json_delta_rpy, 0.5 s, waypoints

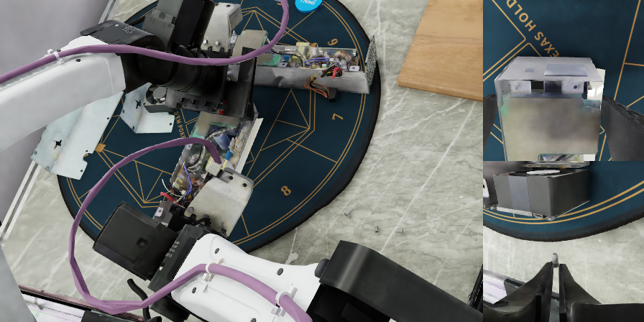R 175 127 64, 49 40 -78, -18 -82 -54, 5. L 427 123 53, 45 -7 -89, -17 -99 -1, 86. Camera 5 -206 701, 42 36 -83, 19 -93 -31

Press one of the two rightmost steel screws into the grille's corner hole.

{"right": {"position": {"x": 1.1, "y": 4.5, "z": -6.1}, "rotation": {"roll": -0.1, "pitch": -0.6, "yaw": 1.0}, "grip": 0.00}, "left": {"position": {"x": 0.1, "y": 0.0, "z": 0.1}, "grip": 0.99}}
